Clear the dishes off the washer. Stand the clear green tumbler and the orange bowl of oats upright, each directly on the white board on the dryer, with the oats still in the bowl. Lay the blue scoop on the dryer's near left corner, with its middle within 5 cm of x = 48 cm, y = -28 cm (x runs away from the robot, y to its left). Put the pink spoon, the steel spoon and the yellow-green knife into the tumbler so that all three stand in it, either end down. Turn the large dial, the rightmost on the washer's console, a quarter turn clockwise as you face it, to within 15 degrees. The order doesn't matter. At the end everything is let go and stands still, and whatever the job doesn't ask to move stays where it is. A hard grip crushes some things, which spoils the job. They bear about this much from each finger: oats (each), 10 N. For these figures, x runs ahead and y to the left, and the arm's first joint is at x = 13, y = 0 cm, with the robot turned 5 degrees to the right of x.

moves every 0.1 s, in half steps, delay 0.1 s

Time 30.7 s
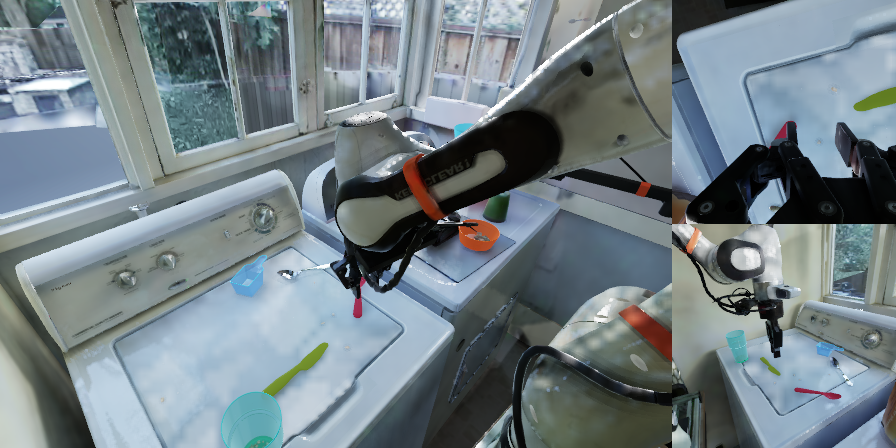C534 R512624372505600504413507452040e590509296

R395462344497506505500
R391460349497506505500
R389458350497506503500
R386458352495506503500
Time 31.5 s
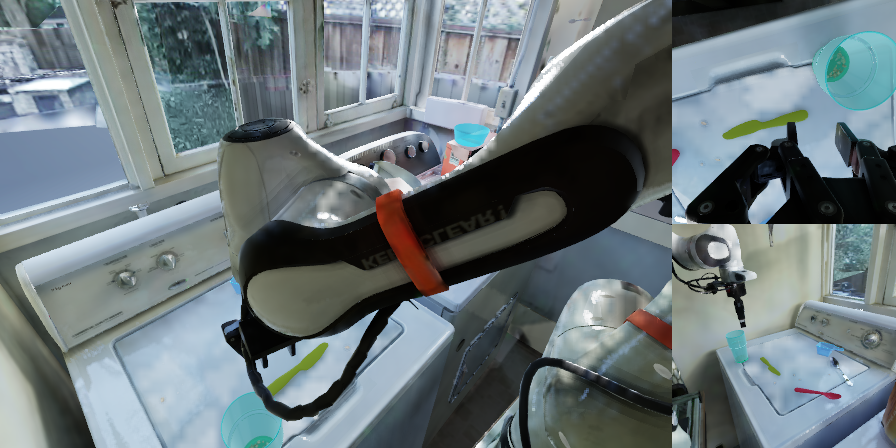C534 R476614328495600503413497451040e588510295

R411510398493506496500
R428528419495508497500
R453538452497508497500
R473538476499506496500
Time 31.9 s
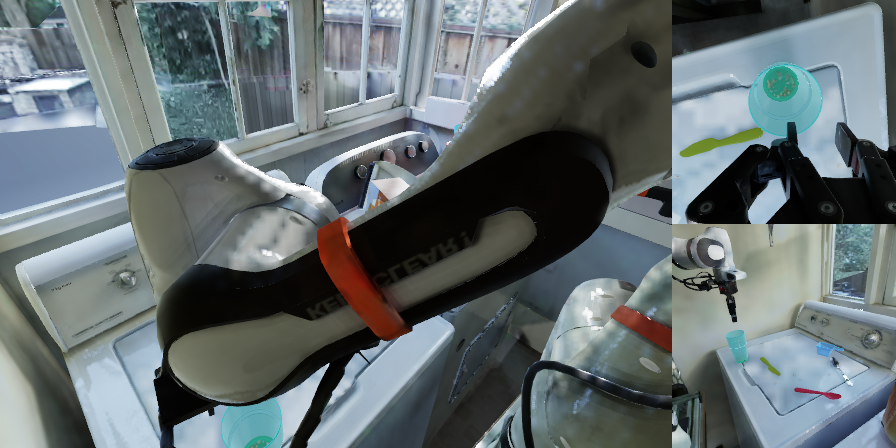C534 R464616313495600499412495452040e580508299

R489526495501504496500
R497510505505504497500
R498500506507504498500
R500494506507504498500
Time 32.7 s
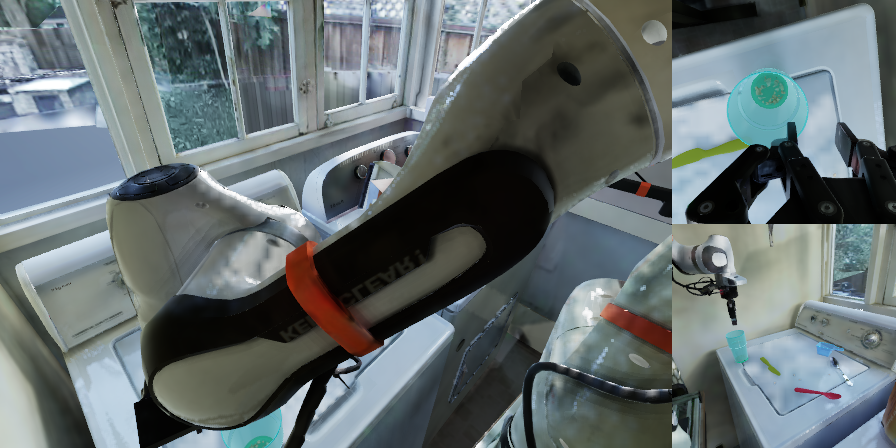C534 R462620312495600499412496453040e575508302

R506498502
R506498502
R506498502
R504498501
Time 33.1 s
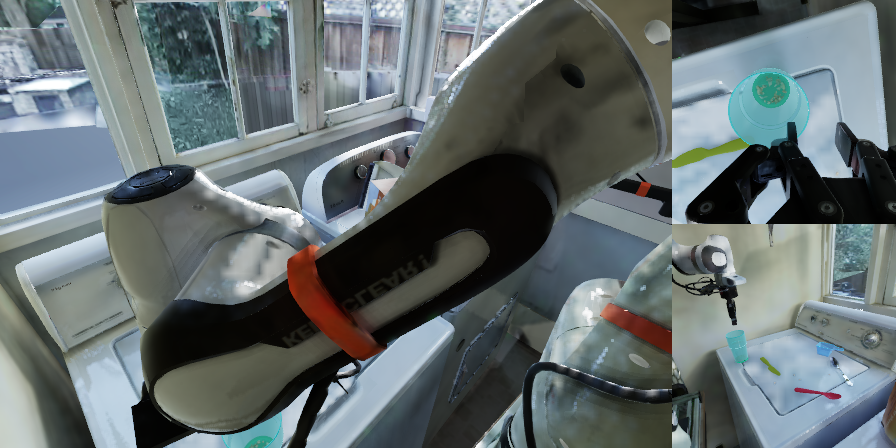C534 R462620312496600500411496454040e575508302

hold
hold
hold
R502516501501500502500
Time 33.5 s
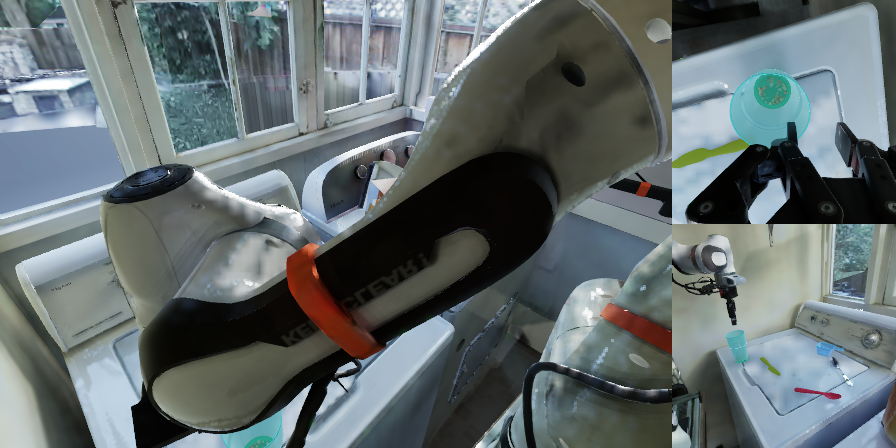C534 R462619312497600500411497454040e575508302

R501532496505500503500
R502568494505500505500
R498598493505500505500
R497602495503500505500
R496592499
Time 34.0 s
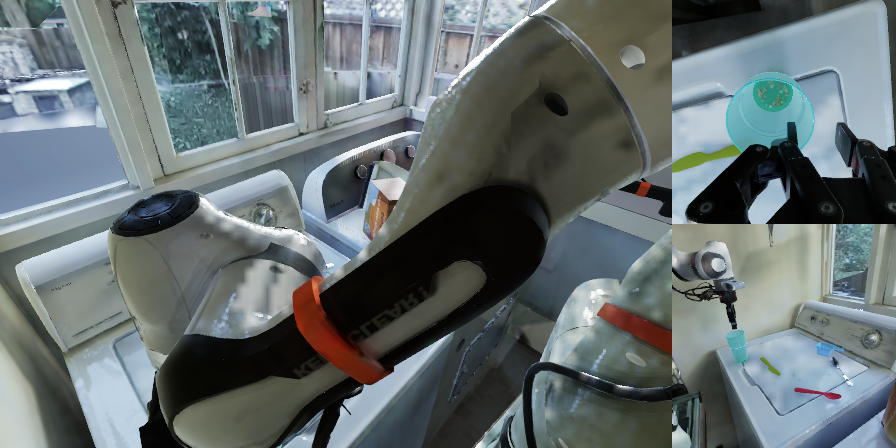C534 R463628312496600503411498454040e572508303

R494562500499500504484
R492540500499500504484
R492522498499500504474
R495514497500500506484
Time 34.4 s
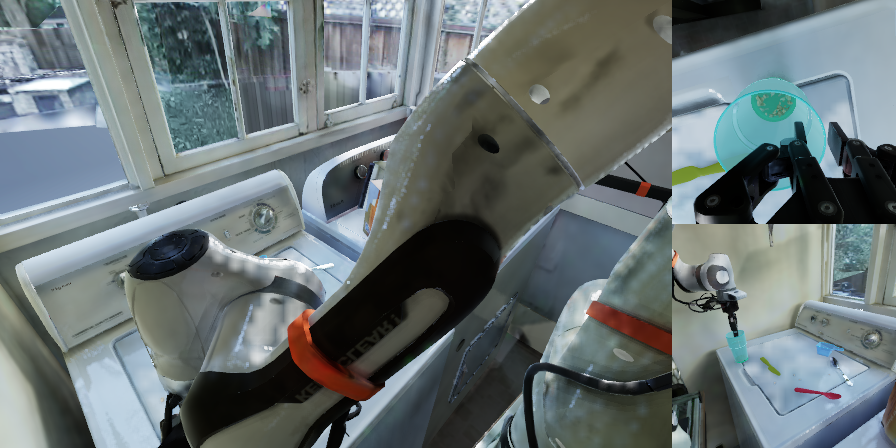C534 R463635312496600502411498454023e567509306

R495510497500500506480
R495510497501500504487
R499510498501500504490
R499510498501500504495
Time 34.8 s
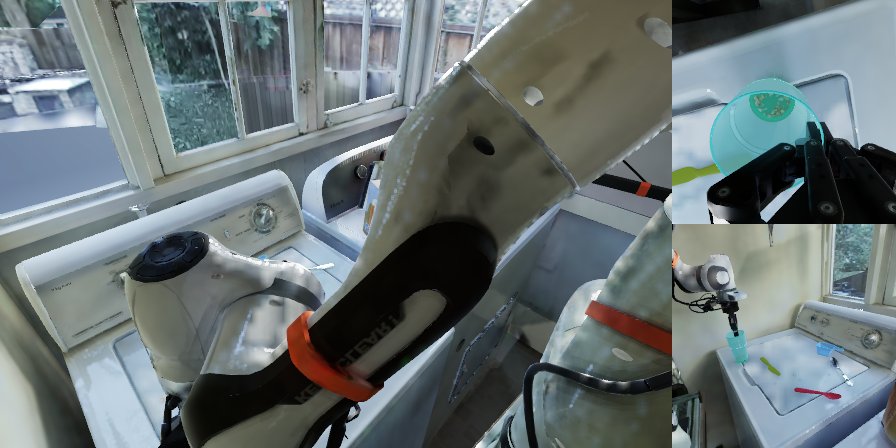C534 R462635312496600503411497454005e567509306

R499510498
R499510498
R501510498
R501510498
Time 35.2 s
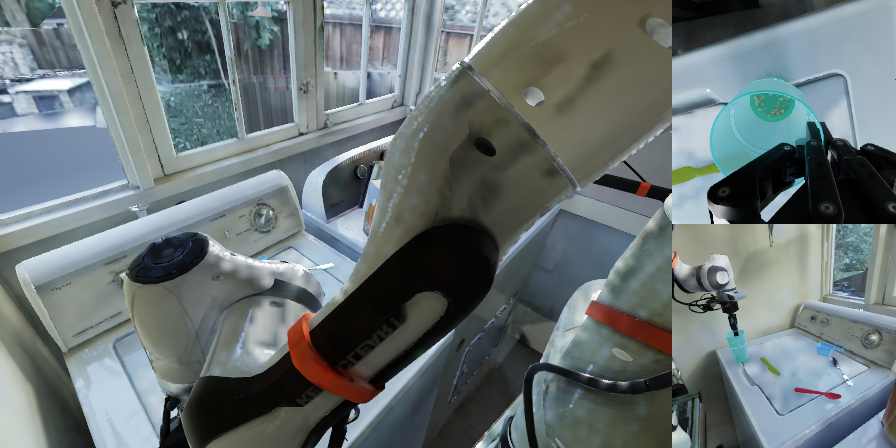C534 R462635312495600503411497454004e568509306

R501512498
R501512498
R501498498
R501484498
R501452498
R502422499
R505414497
R505418497
R507440496
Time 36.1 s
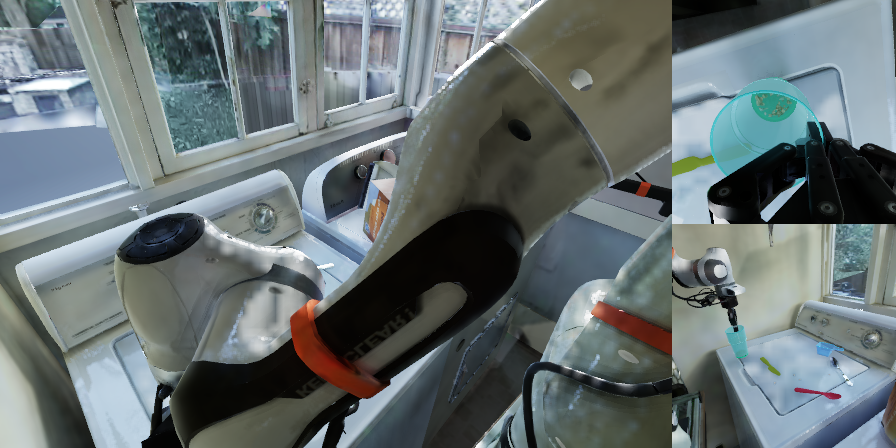C534 R461627313494600504411496455004e571508303

R508464494
R508480492494496498496
R508486492494496498496
R508488492494496498496
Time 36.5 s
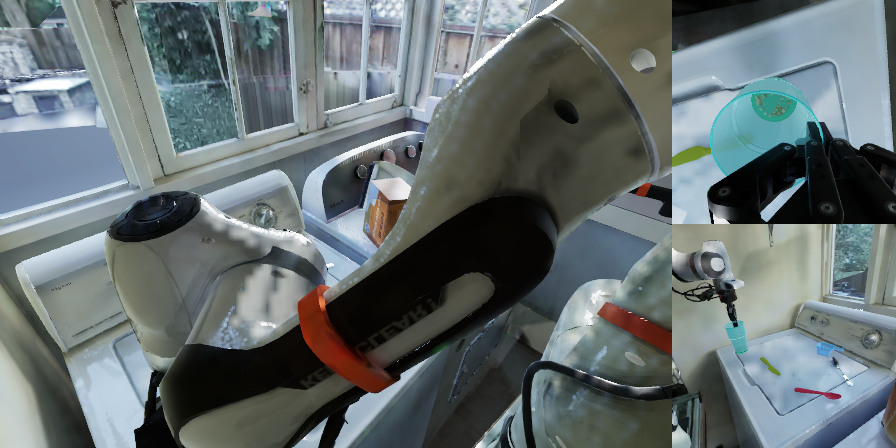C534 R461624313493600505411496456004e574508301

R508488492494496498496
R506488493496496499496
R503490495
R501494496
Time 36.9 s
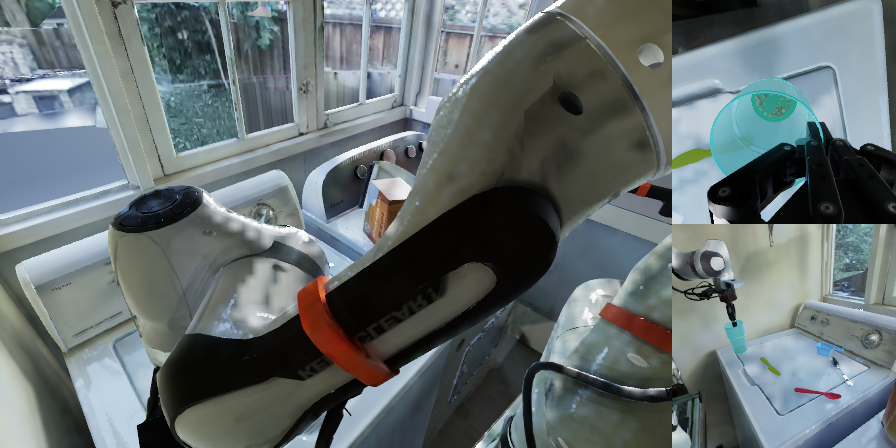C534 R462622312494600503411496454004e575508301

hold
hold
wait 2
R514502518
R529502532
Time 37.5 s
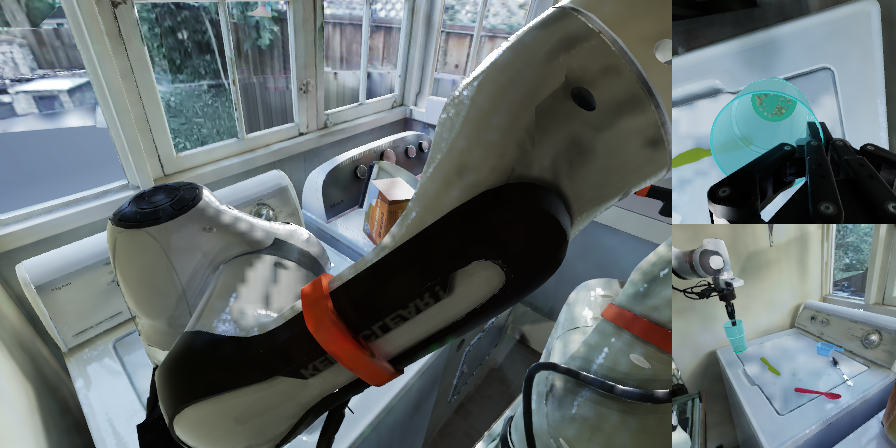C534 R462622312494600503412496454004e576508301

R554500562
R577500585
R602500606502502501496
R619498621
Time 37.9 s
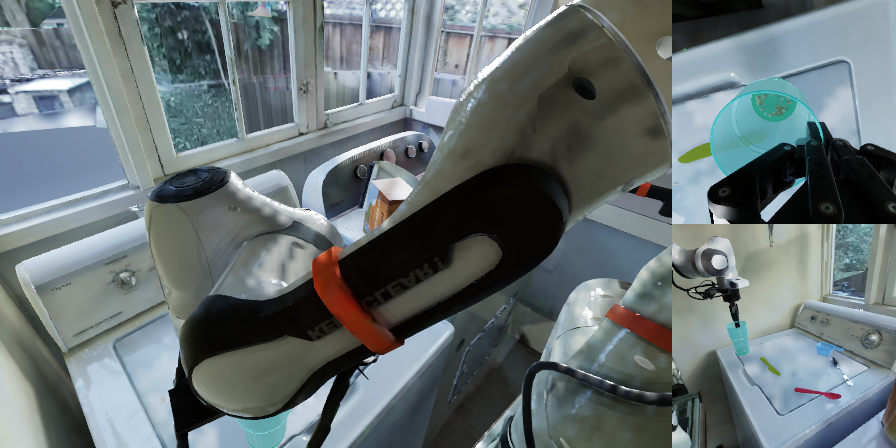C534 R469622322495600501411496454004e581508299

R630498628502500501496
R633498631
R633500631
R631500630
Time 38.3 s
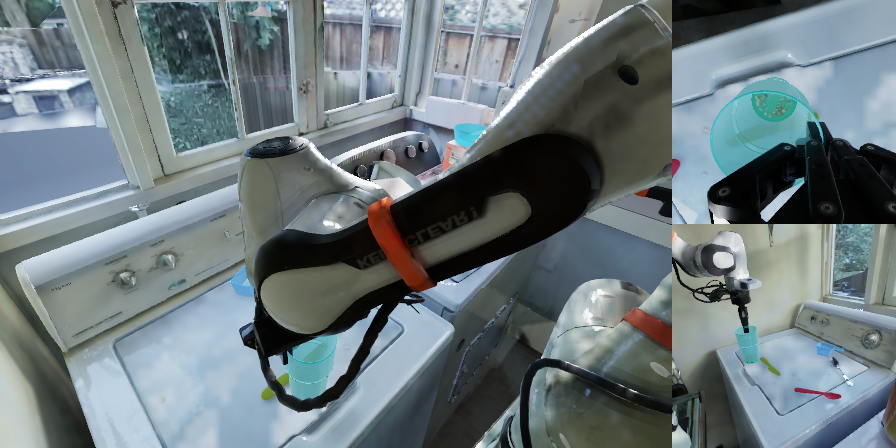C534 R487621342495600500411495454004e590510296

R631502630504500499496
R632502633505500497496
R632502634505500495496
R630502634505500495496
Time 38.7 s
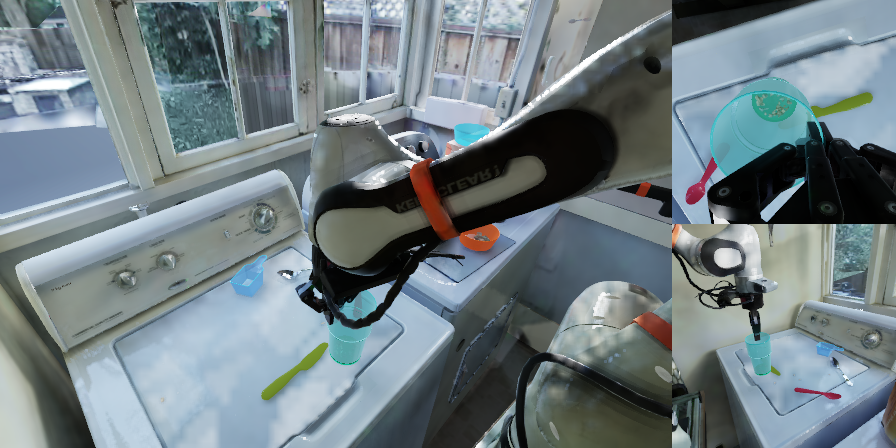C534 R505621361494600498411494454004e596511293

R630502634505500495496
R628504633505500495496
R628504633505500495496
R626504635504498493496
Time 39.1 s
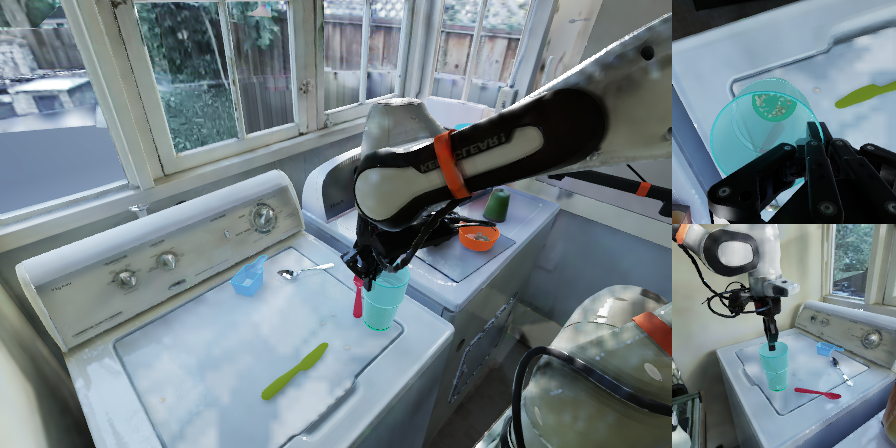C534 R523620380494600499411494455004e596511293

R622502640502498492496
R619504645502498492496
R620506648500498492496
R619508650501498490496
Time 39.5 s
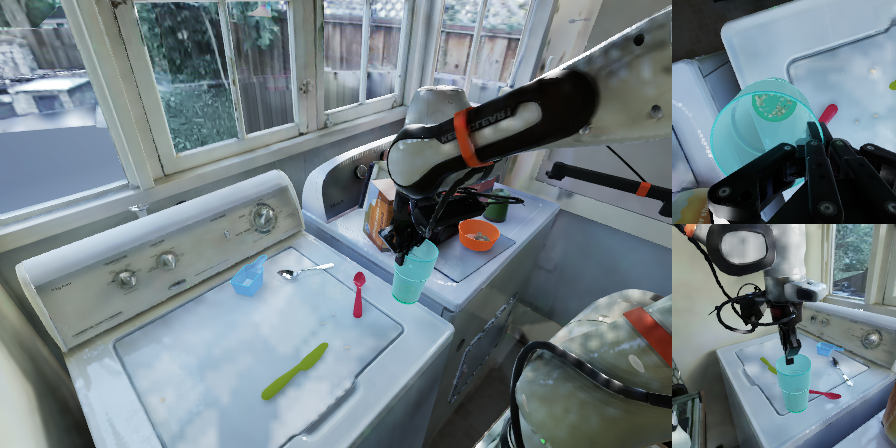C534 R541619398493600500411494455004e594510298

R621508652501498490496
R620508654501498488496
R622510655499498487496
R622512655499498487496
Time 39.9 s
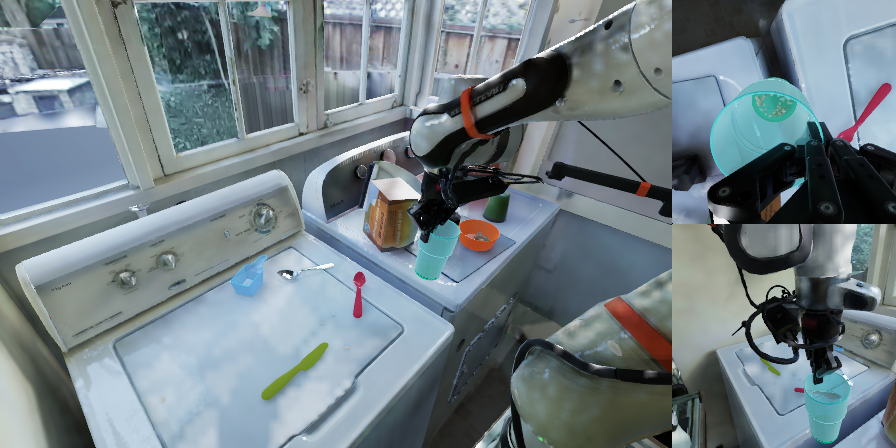C534 R558618418493600500411494455004e589508310

R618524647499498489496
R609538641497500489496
R582560613496500491496
R557578588498500493496
